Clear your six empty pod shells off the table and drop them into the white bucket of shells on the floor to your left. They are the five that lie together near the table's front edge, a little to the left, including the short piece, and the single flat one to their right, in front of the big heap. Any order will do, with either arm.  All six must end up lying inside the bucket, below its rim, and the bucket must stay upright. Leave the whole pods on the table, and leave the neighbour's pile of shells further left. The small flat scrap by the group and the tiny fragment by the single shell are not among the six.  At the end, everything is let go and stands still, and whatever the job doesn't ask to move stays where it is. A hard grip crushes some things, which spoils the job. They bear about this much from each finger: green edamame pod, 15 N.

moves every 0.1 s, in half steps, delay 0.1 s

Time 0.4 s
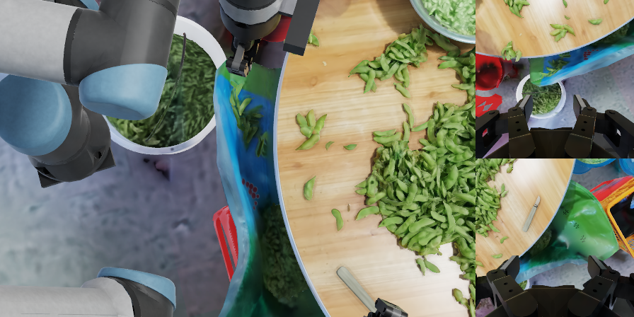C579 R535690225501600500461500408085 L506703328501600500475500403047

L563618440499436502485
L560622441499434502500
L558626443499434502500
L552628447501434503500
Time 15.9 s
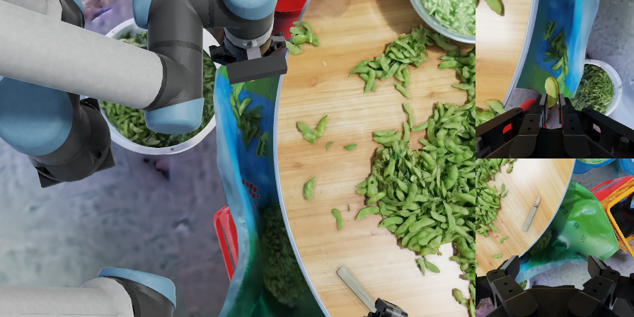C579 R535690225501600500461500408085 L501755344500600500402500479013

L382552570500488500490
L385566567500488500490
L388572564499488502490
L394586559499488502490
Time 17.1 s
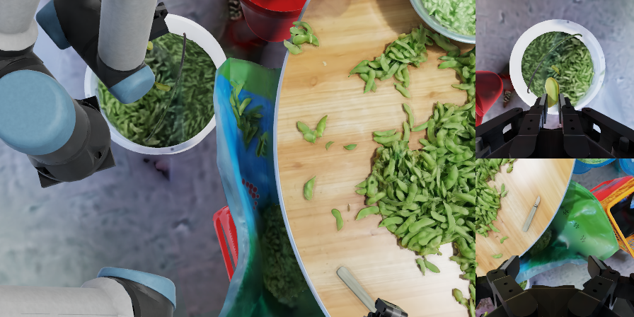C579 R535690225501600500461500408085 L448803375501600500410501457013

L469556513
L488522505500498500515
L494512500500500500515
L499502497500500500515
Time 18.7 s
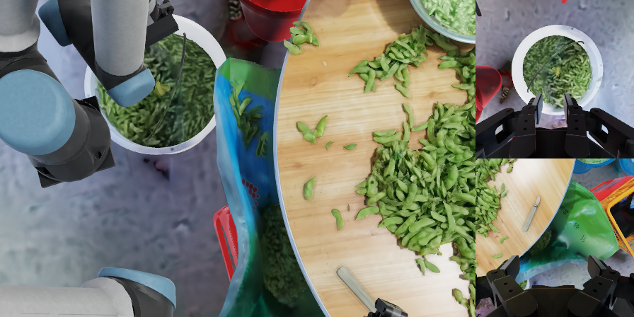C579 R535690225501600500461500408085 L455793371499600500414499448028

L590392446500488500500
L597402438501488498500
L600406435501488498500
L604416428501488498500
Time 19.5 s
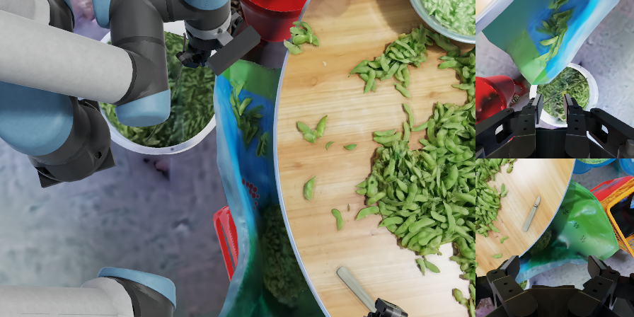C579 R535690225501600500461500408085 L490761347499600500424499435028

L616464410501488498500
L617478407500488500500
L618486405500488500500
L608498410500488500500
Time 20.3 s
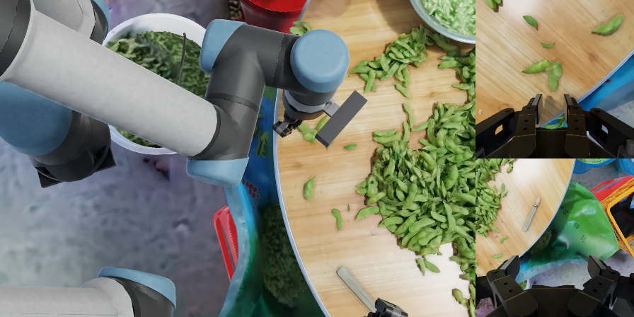C579 R535690225501600500461500408085 L527756317500600500434500425028

L512502489
hold
hold
hold
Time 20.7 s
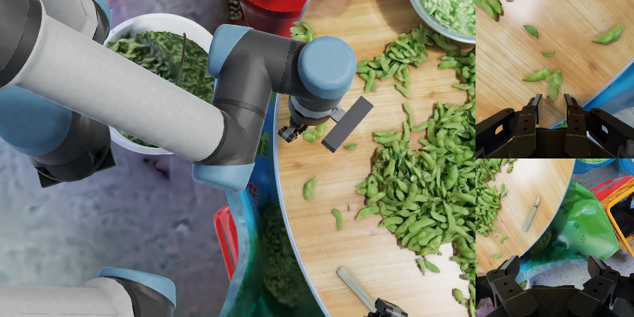C579 R535690225501600500461500408085 L529756316500600500434500425028

hold
hold
hold
hold
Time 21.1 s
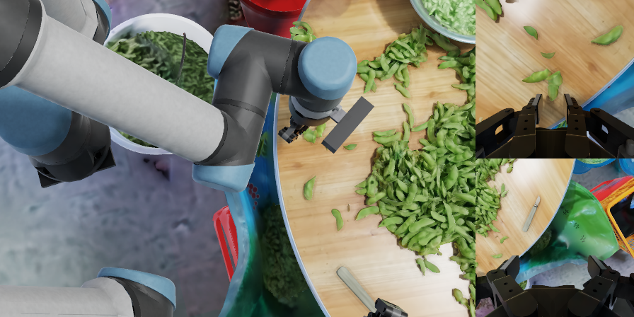C579 R535690225501600500461500408085 L529756315500600500434500425028

hold
hold
hold
hold
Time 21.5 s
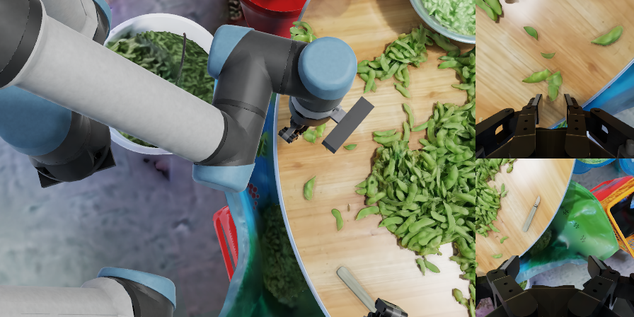C579 R535690225501600500461500408085 L529756315500600500434500425028

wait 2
L499514502
L499530502500502500500
L499536502
L497530501
L497520501
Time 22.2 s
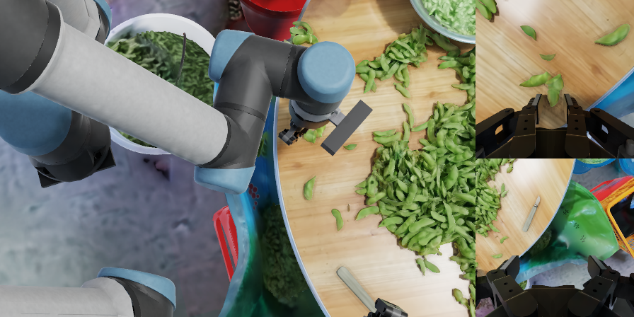C579 R535690225501600500461500408085 L529760315500600500433500426028

L495514503
L497508503
L495504503
L497502503
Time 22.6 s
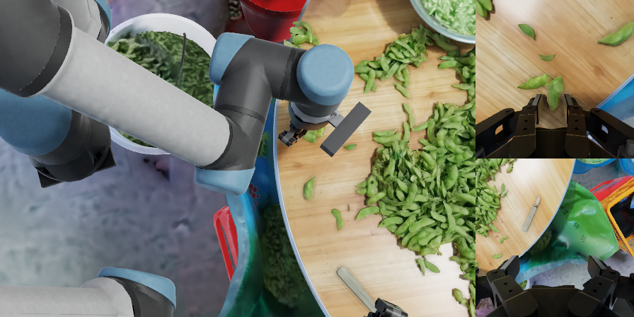C579 R535690225501600500461500408085 L529762315500600500433500426028

L497502503
L497502501500500500472
L497502501500500500472
L497500501500500500473
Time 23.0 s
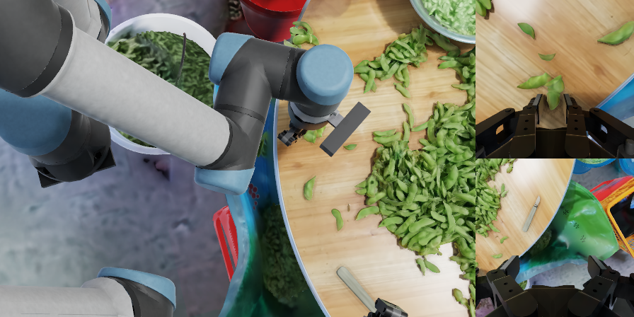C579 R535690225501600500461500408085 L529763315500600500433500426020

L497500501500500500487
L493498502500500500486
L489498503500500500486
L487488502
L491478501
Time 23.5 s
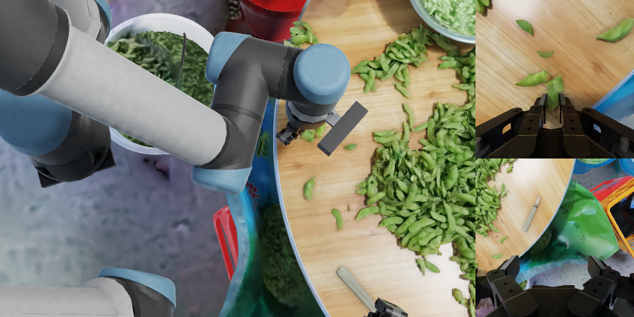C579 R535690225501600500461500408085 L528762316500600500433500426014

L496454499
L501440498
L503454499
L503480499
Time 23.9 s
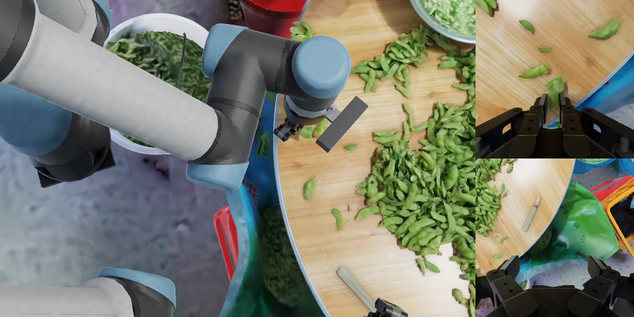C579 R535690225501600500461500408085 L527755316500600500433500426014

L503496499
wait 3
L485496514500496500490
L468494528500492500490
L431494560500482500490
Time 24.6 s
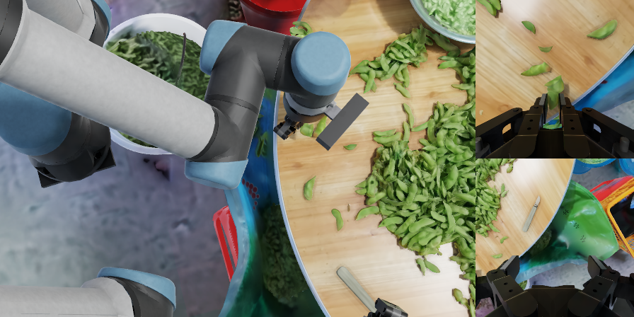C579 R535690225501600500461500408085 L526753317500600500434500425014

L408494580500474500490
L389502595500470500490
L387510595500468500490
L385524594500470500490
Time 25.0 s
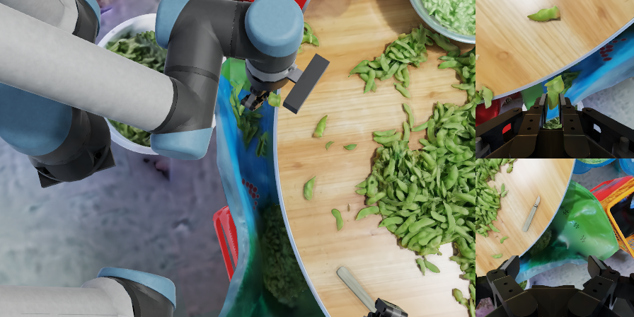C579 R535690225501600500461500408085 L509753331500600500446500416014

L385532592500468500490
L389544587500470500490
L390554583500468500490
L394566578500470500490
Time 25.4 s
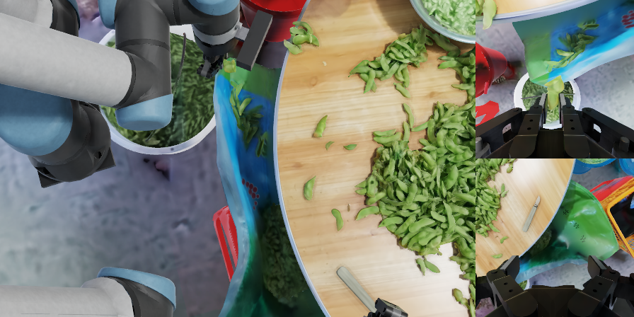C579 R535690225501600500461500408085 L489759348500600500464500407014

L393574575500470500490
L398586571499470502490
L399592567499470502490
L406602559499470502490
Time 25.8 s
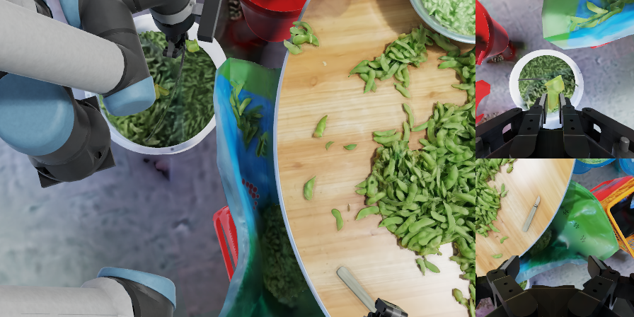C579 R535690225501600500461500408085 L470773361500600500482500402014

L407606555500470500490
L414614549499470502490
L414618547497470501490
L425614538497472501490
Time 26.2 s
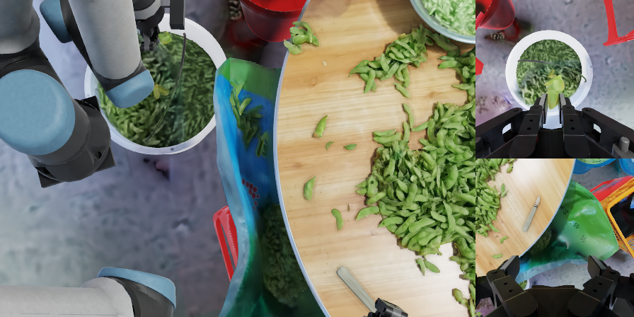C579 R535690225501600500461500408085 L455792372500600500501500400014

L433610534500472500490
L454580521500480500490
L466556515500486500490
L486522506500496500514
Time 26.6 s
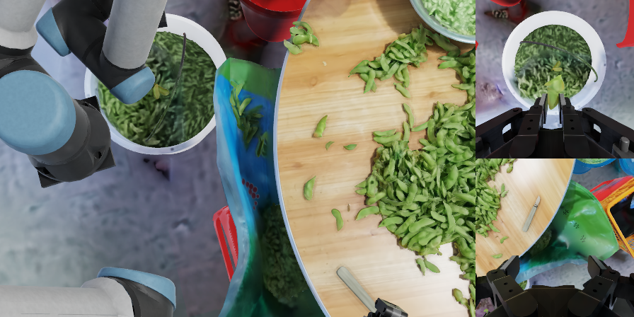C579 R535690225501600500461500408085 L444810377500600500517500401014

L493512502499498502514
L498502499499500502514
L498502499500500500506
hold
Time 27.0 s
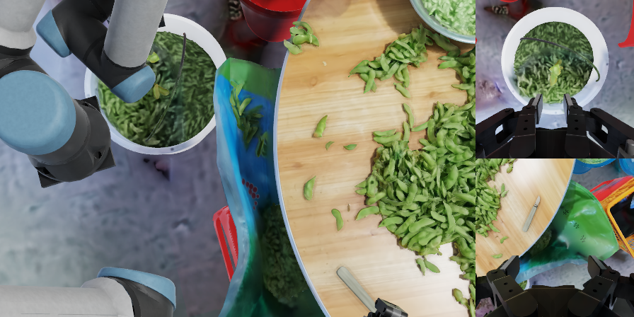C579 R535690225501600500461500408085 L443812378500600500518500402028

hold
hold
hold
hold
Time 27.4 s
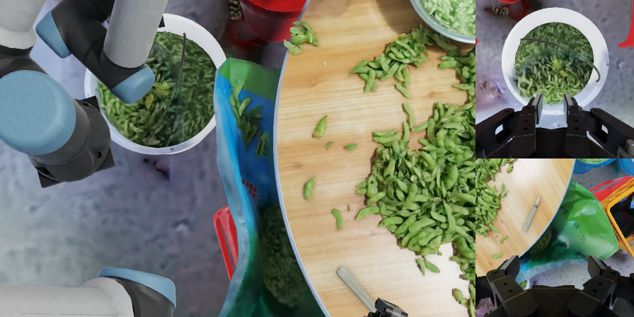C579 R535690225501600500461500408085 L443812378500600500518500402028

L511480493500494500500
L523460486500490500500
L548420473500480500500
L566394464500476500500
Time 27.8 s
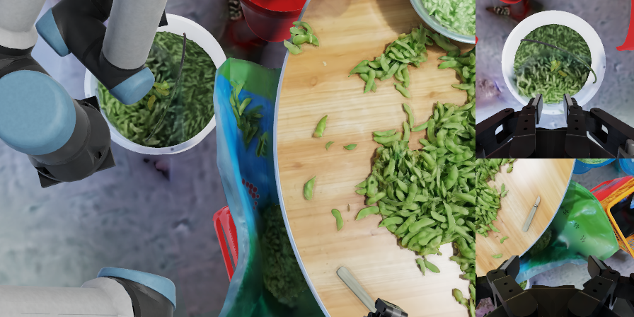C579 R535690225501600500461500408085 L445808376500600500522500402028

L584378453500470500500
L589380450500470500500
L596386446501470498500
L599390443501472498500
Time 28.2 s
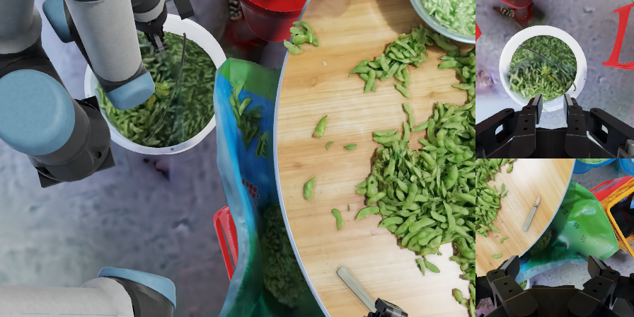C579 R535690225501600500461500408085 L459787368499600499540500408028

L608400437501470498500
L611406432500470500500
L617418427501470498500
L620424424501470498500
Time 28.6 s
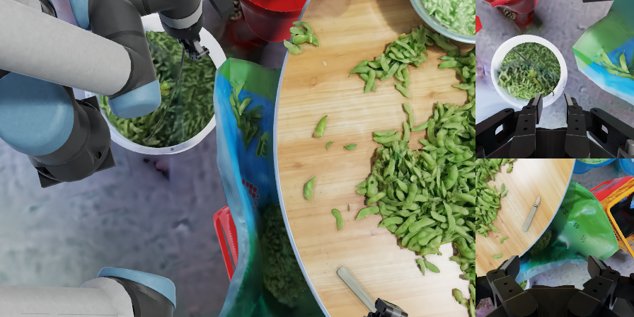C579 R535690225501600500461500408085 L478769356499600500556500417028

L623438421501470498500
L624446417500470500500
L627460414500470500500
L630468413500470500500
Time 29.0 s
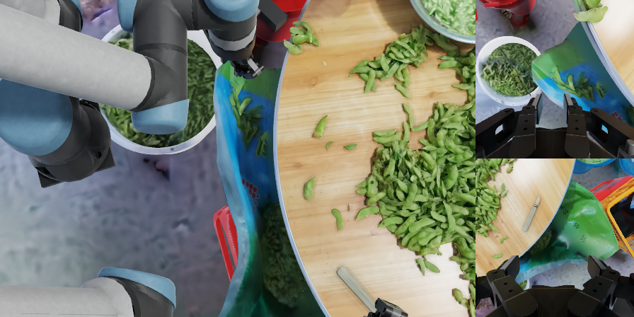C579 R535690225501600500461500408085 L500758342500600500571500430028

L630480411500470500500
L630488411500470500500
L621498414500472500500
L613504420500474500500
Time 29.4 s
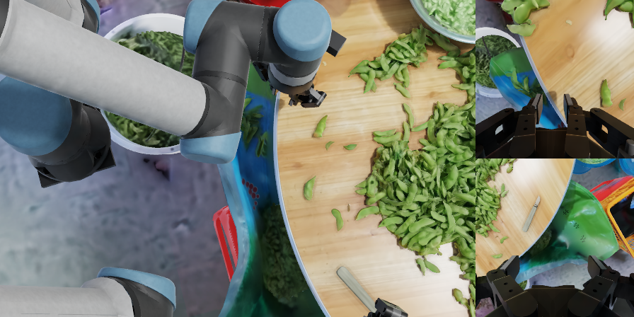C579 R535690225501600500461500408085 L524755326500600500583500445028

L581508441500482500500
L555506458500488500500
L522504482
L511500491
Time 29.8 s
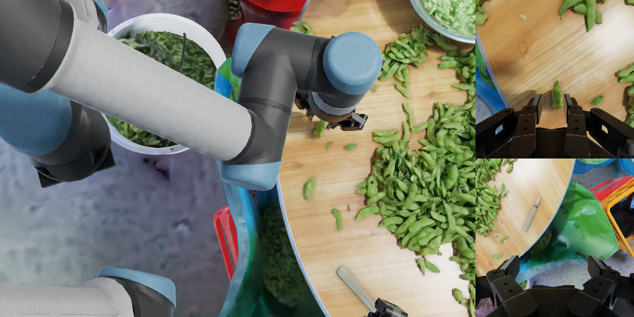C579 R535690225501600500461500408085 L537756316500600500589500454028

hold
hold
L501516498500498500500
L501530496
L501536498
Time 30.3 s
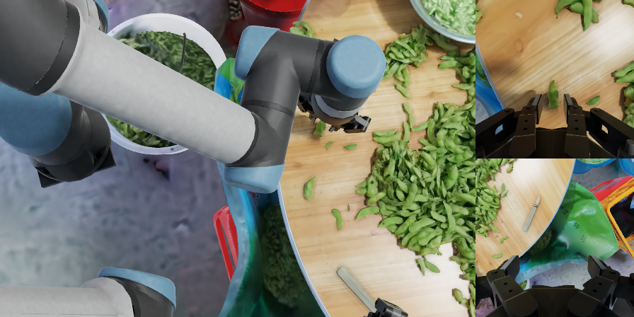C579 R535690225501600500461500408085 L538757316500600500589500455028

L501530498
L498520499
L498514499
L498506499
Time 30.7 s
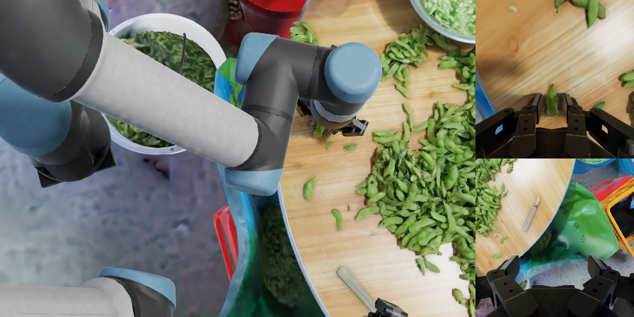C579 R535690225501600500461500408085 L538762316500600500590500456028

L500504500
hold
hold
L500502500500498500472
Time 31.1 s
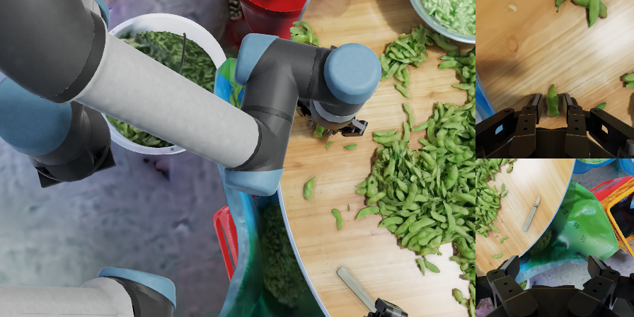C579 R535690225501600500461500408085 L538762316500600500590500456028

L500502500500498500472
L500500500500498500473
L498500499500500500489
L498494499500500500490
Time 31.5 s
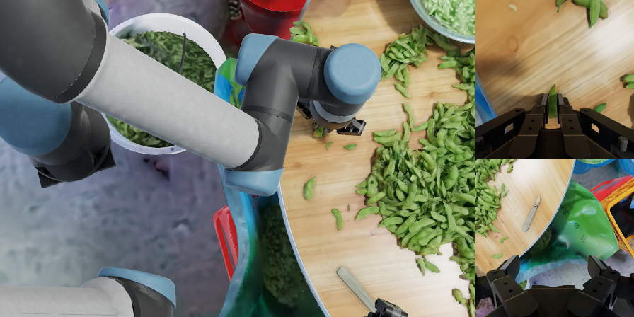C579 R535690225501600500461500408085 L538763316500600500590500456010

L500488500500500500490
L500470500
L501456498
L503452499
L503458499
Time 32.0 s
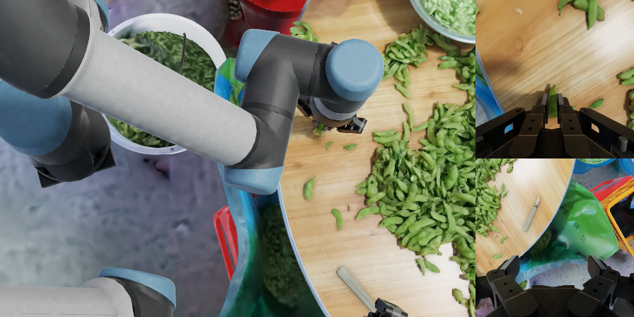C579 R535690225501600500461500408085 L538758316499600500590501456010

L504474499
L503486499
L503494499
L503496499
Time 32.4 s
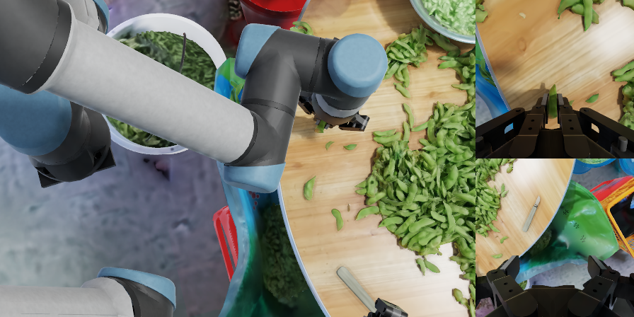C579 R535690225501600500461500408085 L538754316499600500590501456010

L503496499
L503496499
L503496499
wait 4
L481498513500506500490
L462496528500512500490
L420494557500526500490
L393496575500534500490
